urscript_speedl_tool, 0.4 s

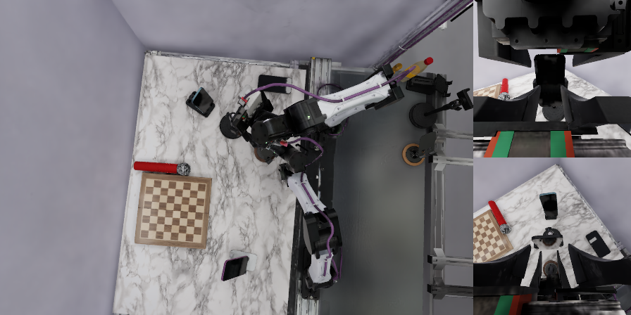R 23 799 205, -70 55 46, 58 5 81, 86. L 41 853 184, -79 -26 55, 56 6 83, 47. Camera 1054, 0 100 8, 100 0 0

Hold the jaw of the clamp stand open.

speedl(in_tool([0.000, -0.001, 0.028, 0.00, -0.01, 0.00]), a=5) # right
rq_move(0) # right
speedl(in_tool([-0.009, 0.000, 0.014, 0.00, -0.01, -0.01]), a=5) # left
rq_move(120) # left
